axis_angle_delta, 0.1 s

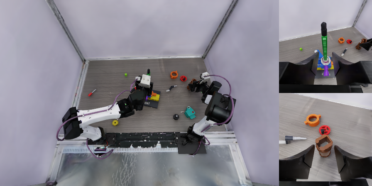R 396 -385 87, 90 34 -27, 35 -94 0, 59. L 274 -14 300, 96 -29 -6, -29 -96 -1, 41. Camera -164 11 956, 49 2 -87, -1 -100 -3

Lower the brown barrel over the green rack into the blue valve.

right gripper: 6.0
left position: 0.0 0.0 0.0; gripper: 4.2
